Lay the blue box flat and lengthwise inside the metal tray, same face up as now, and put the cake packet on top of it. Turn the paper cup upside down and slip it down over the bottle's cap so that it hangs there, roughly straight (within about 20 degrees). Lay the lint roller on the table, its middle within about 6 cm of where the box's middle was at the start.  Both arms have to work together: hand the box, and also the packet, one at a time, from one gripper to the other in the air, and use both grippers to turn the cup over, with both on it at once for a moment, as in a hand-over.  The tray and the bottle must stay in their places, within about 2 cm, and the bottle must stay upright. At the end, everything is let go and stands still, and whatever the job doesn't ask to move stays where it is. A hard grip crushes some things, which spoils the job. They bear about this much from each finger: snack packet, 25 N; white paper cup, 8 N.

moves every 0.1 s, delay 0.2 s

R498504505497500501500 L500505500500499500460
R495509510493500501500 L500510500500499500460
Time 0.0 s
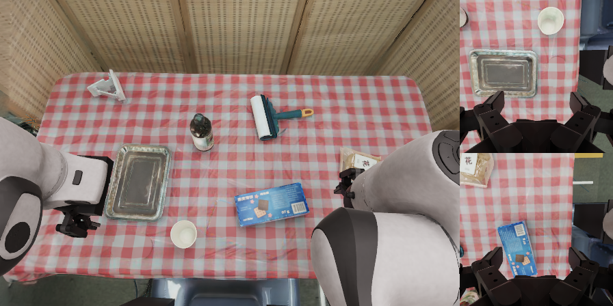C569 R554642270501600500495500400085e546558152 L429642276503600499495499400085e422558158

R492516518488499503500 L513517500500498500460
R488524526483499504500 L526524499500497500460
R485528531480499505500 L537528498499496500460
R482532535477499506500 L546530498499496500460
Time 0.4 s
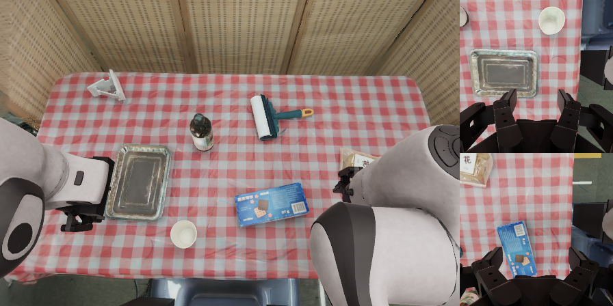C569 R554643271501600497495497400085e546557156 L430644276503600500495500400048e422558159

R481533536476499506500 L549530499499496500472
R481533536477499506500 L549530500498496500486
R482532535477499506500 L548530500498495499500
R482532533478499506500 L548530500498495499500
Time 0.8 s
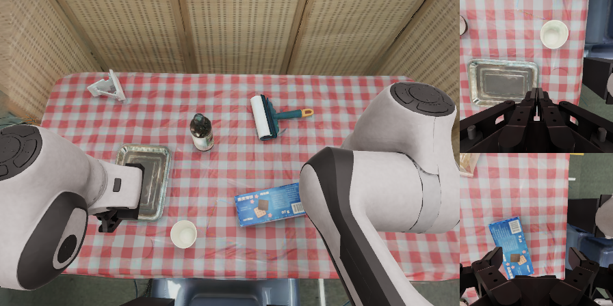C569 R550651279498598480496479402085e548551177 L442650276501600501498501400002e422558160

R482531532478499506500 L547531500498495499500
R482531531478499506500 L547531499498495499499
R482532531478499507500 L548531499498496499499
R483532531479499507500 L548531498498496499499
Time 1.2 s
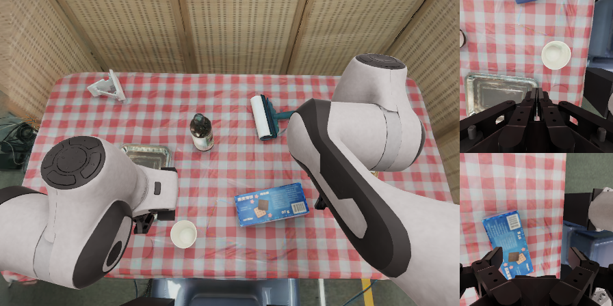C569 R547658286494593463498463407085e549551199 L453656276501600501502501400001e423556165

R484534530479499507500 L548531498497495499499
R484535529479499507500 L549531499497495499499
R484535528479498507500 L549530500497495499499
R485537526479498507500 L550530501497495498499
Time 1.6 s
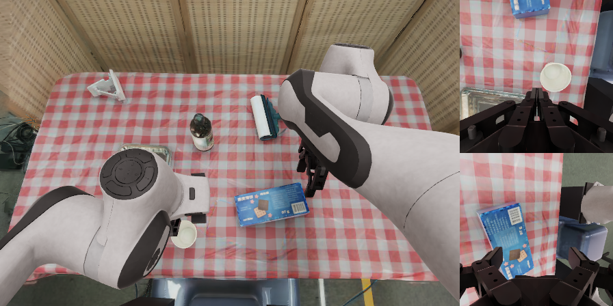C569 R544667293490584446500446416085e550557221 L466663275500600502505502400001e426553172

R485538524479499507500 L551531501497495498499
R486539523480499507500 L551532500497495498499
R489538518481499507500 L550533500497496498499
R491536513483499506500 L549534500497496499499
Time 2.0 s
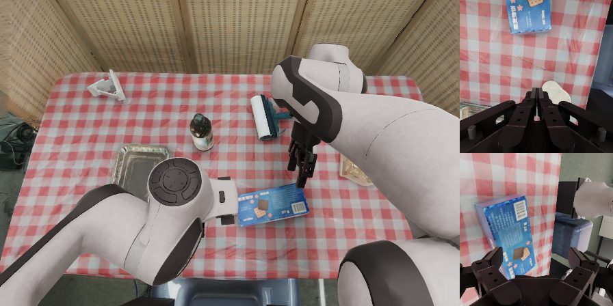C569 R540677299486570430504429429085e550571242 L480671275500600502510502400001e430551183

R492533509484500506500 L547534500497496500499
R494525506487500505500 L546536501497496501499
R495518504490500505500 L545537502498496500499
R496512503493500504500 L542536503498497500499
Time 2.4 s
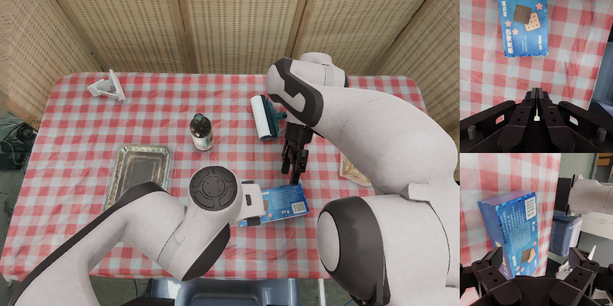C569 R538686301485558420507420440085e551584254 L492678274501600502513502401001e434551193

R496506502495500504500 L532530503498498500499
R496502502497500504500 L527528502498498500499
R496501502497501503500 L523525502
R496501502498501503500 L521522501499498500499
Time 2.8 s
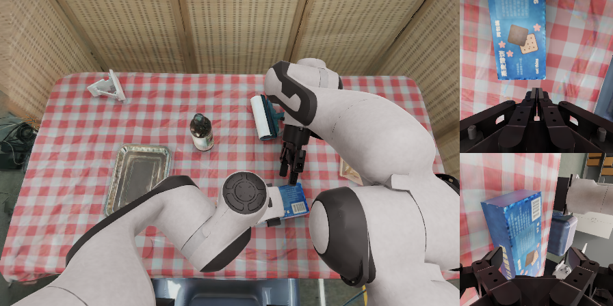C569 R538691301484552416508416446085e551591259 L503687274500600501516501401001e438552207

R497502502498501503500 L519520500
R497502501498501503500 L517518500
R498503501498500502500 L514517500
R499503501 L511514501
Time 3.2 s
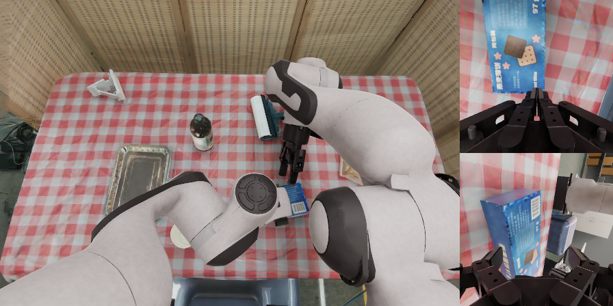C569 R538691301483551416509416447085e551591259 L508692274500600501518501402001e441554215

R499503501 L509514502499499500499
L508514502
L509515502
L508515502
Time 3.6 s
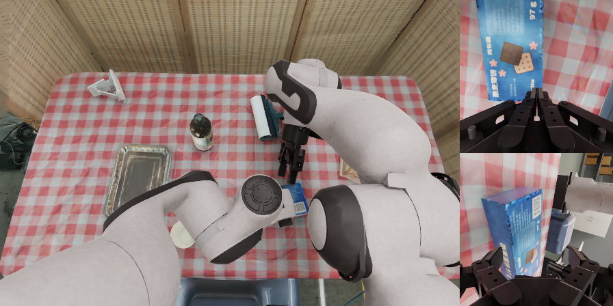C569 R537692301483550415510415448085e551593260 L510694274501600500519500402001e442555218

R500498500 L507513502
L506511502
L505509502
L504508502
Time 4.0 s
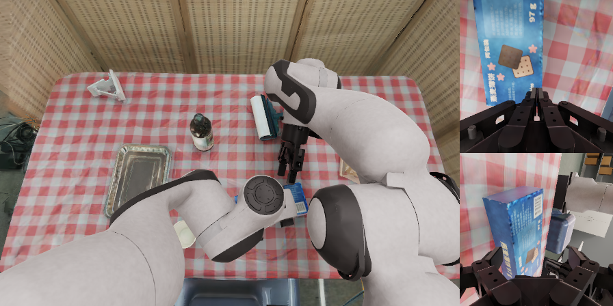C569 R537692302483550415511415448085e551594260 L512696274501600500519500402001e442556221

L504507501
L503505501
L502503501
hold
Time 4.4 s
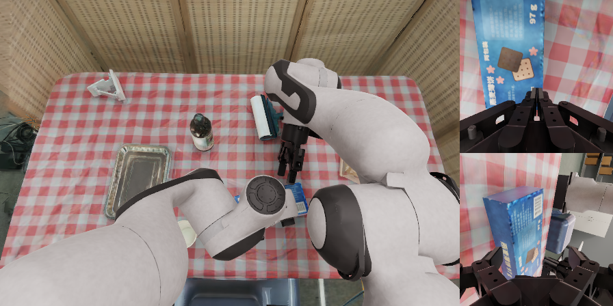C569 R537692302483550415511415448085e551594260 L512697274500600500519500402001e443557222

hold
L499498500
L499498499
L498498499
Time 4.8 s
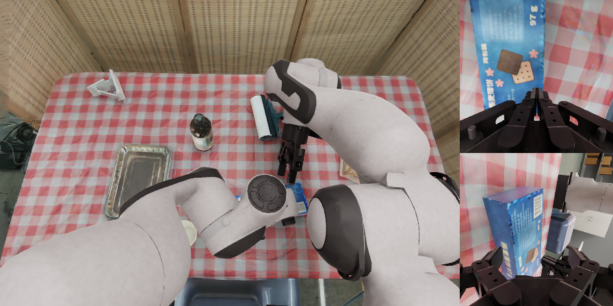C569 R537692302483550415511415448085e551594260 L513699275501600499519499402001e444558224

L498498499
L498498499
L498498499
L498498499
L498498499
L498498499
L498498499
L498498499
L498499499
L498499498
L499500498
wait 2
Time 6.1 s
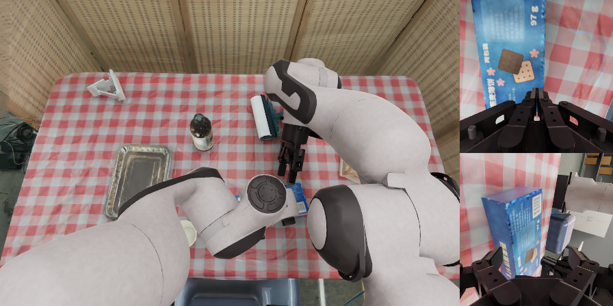C569 R537691301483550415511415448085e551593260 L513698275500600500519500402001e443558223

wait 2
R500503500 L499502499500499500499
R500505500 L496505498500498500499
R500509499 L496507498
R499514499 L497508499
R499518499 L498508501
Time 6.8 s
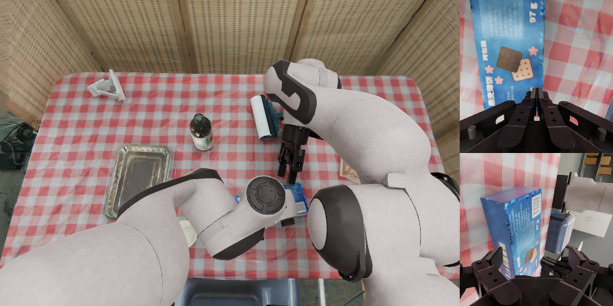C569 R537692301483549415511415449085e551593260 L512699274500600500520500402001e443557223

R498521499 L499509502
R498522499 L500510503
R498524500 L501511503
R498524501 L502513503
